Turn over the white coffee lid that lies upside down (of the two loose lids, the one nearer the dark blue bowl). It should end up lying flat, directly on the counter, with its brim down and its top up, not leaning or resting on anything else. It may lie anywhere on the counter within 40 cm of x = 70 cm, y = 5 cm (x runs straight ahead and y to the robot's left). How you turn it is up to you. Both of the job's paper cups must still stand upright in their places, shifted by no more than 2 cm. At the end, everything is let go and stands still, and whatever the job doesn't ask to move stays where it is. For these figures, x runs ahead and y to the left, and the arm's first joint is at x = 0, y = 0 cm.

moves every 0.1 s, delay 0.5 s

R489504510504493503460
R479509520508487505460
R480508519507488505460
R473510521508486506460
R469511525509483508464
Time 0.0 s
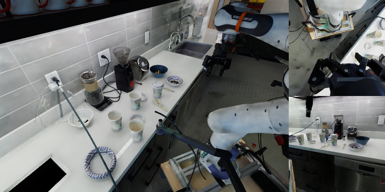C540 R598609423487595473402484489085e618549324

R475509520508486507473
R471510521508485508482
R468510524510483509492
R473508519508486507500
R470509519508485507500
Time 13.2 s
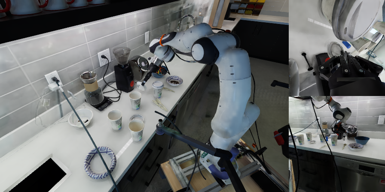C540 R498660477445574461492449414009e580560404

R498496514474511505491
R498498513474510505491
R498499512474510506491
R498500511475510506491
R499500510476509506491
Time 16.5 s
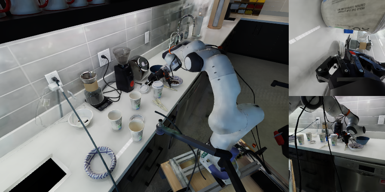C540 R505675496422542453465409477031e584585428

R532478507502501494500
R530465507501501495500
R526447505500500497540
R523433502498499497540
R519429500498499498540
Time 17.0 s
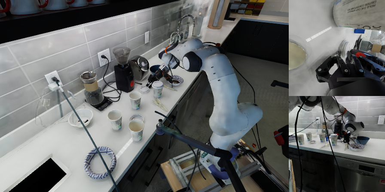C540 R510682499433562460448422466031e580582425

R515430498498499497540
R512451495498499497534
R509470493498499497525
R507485492498499497517
R507493492498499497508
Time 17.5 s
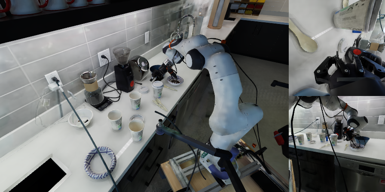C540 R518670504434565462445424465047e583577423

R506494492498499498500
R506493492498499498500
R505493493
R505493495
R503494497
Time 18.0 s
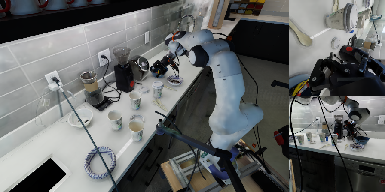C540 R520657506434565462445424465085e585573420

R502496497
R501499498
R500501498
R500502499
hold
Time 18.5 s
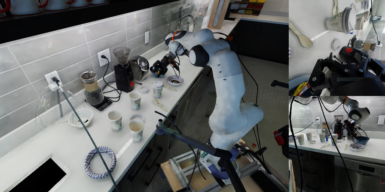C540 R521656504436566461444425465085e586572420

hold
hold
hold
R514502498504498497460
R529504495507495493460
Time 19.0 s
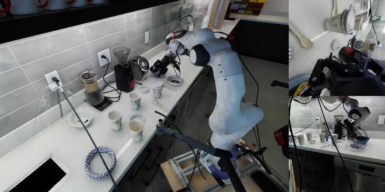C540 R522655504436566460444425466085e586571419

R540506493510494491460
R545507492512493490460
R545509491514492489464
R538509491513492490473
R537512489514491488482
R539514489515490487492
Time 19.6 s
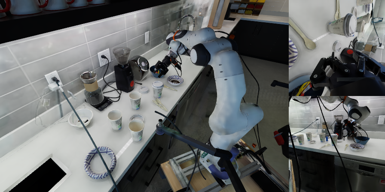C540 R527656503440569460442428462068e587570418

R530512491513492490500
R530513491513491489500
R533515491515490488500
R534518491517488486500
R531518490517488486500
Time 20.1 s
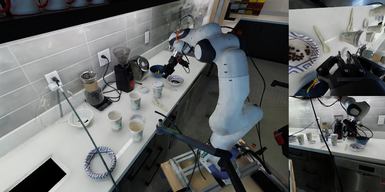C540 R542659500453581465437441449027e588563412

R520513492513491490500
R515512493513491491500
R513512496512491491500
R513512497512492491500
R509509498509494493500
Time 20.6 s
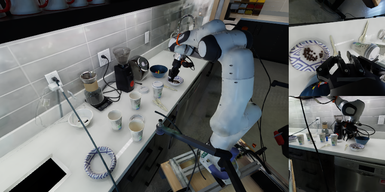C540 R556665498471592475436462433027e589557405

R507507499508495494500
R505506501508496495500
R504506502508496495500
R504506502508496494500
R503506502508497494500
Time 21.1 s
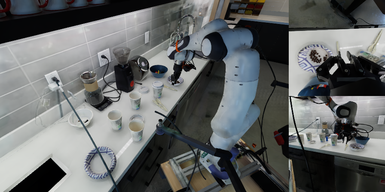C540 R563671495487598486440482422027e589552398

R503506502507497495500
R501503502506499497500
R501500503504500498500
R501498505503500499500
R500496506
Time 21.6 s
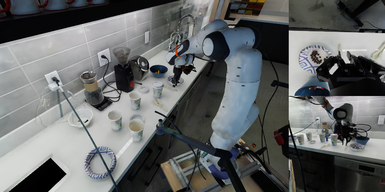C540 R566675493496600494446493416027e589551395

R500496506
R500497506
R499498505
R499499503
hold
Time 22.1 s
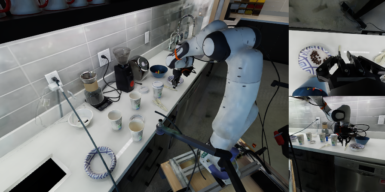C540 R566677492500600498448498415027e589550394

hold
hold
hold
R505508500
R509515499
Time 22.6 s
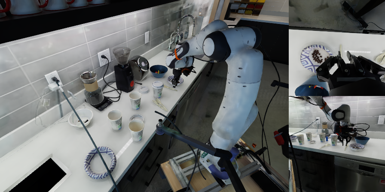C540 R566676494500600500448500415027e589550394

R511518498
R509520499
R505520502
R502519503
R501516504
R500515504
R499515504
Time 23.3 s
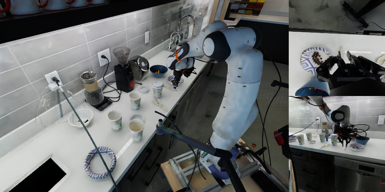C540 R568678493500600500446500416027e588550394

R498513504
R498514503499499502495
R498514503499499502495
R497512503499499502474
R497510503499499503478
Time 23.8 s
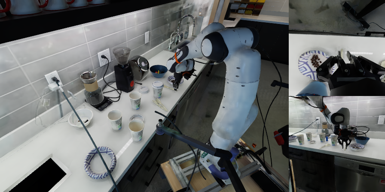C540 R569682492502600501446501416027e588551395

R496509503499499503481
R496508503499499503491
R496507503499499503500
R496507503499499503500
R497506503
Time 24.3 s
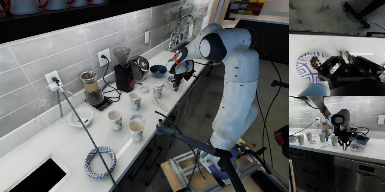C540 R570685492503600501446502416019e587552396

R498506503
R498506502
R498506502
R498506502
R498506502
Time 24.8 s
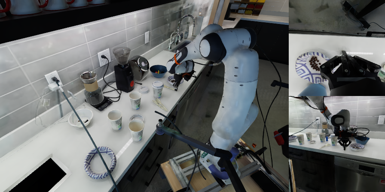C540 R569685493501600500447501415000e587552397

R498506502
R498506502
R498506502
R498506502
R499506501
R499506501
R499506501
R496506499
R494506498
R490506495
R488506492
R489506492
R489506490
R489506489
R488506487
R490506488
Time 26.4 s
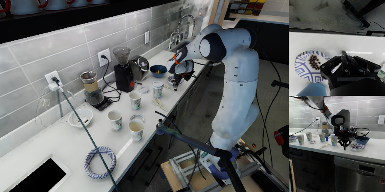C540 R568685493499600501448500415000e587552397

R491506487
R491506486
R493506486
R494506486
R496506487
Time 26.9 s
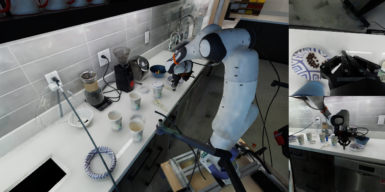C540 R565685493499600501448500414000e586552397

R497506487
R498506488
R498506488
R498506488
R498506488
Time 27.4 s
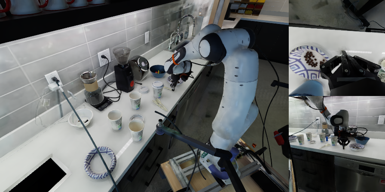C540 R563685492499600501448500414000e586552396

R498506488
R500505486
R502505485
R502501485
R502498485
R503486485
R504474486
R506453486499502498540
R509433488499501498540
R512419489499501498540
R514412490499502499540
R513434490499502498540
R511459490499502498540
R509482490499502497540
R508494492498502496538
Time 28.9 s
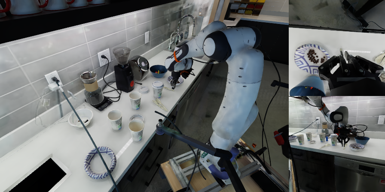C540 R563679491499600501448500414012e588550393

R508497492498502496530
R508497493498502496521
R506496495499501497513
R503495496
R501495497
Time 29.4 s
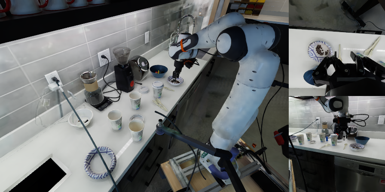C540 R565657490497600502448500414059e596544383

R500495498
R500497499
hold
hold
hold
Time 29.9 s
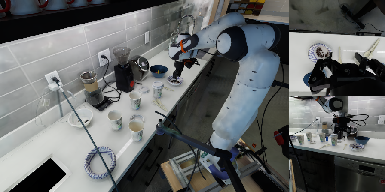C540 R566658489501600500447500415085e596544383

hold
hold
hold
hold
hold
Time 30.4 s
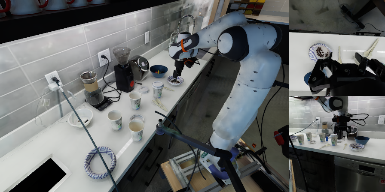C540 R567656489501600500447500415085e597544382

hold
hold
hold
hold
hold
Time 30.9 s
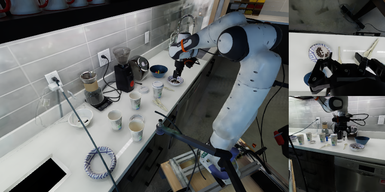C540 R567657488501600500447500415085e597544382

hold
